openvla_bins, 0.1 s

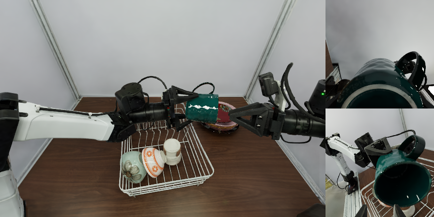R 189 19 388, -95 -11 30, 32 -24 92, 31. L 94 -4 453, 99 -13 -2, -11 -76 -64, 84. Camera 582, 0 -77 -63

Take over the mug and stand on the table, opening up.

121 127 128 128 127 127 144 128 128 128 128 128 128 118
